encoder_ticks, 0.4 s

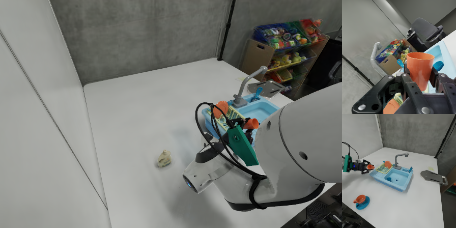R joints 54 64 -22 -98 -58 93 19, 549 41 185, 25 -97 8, -68 -23 -70, 36. Camera 285 537 640, 66 -36 -66, -47 -88 2
2658,2778,1794,928,1385,3101,2261,36

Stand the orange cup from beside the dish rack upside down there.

2662,2781,1744,962,1488,3099,2705,0
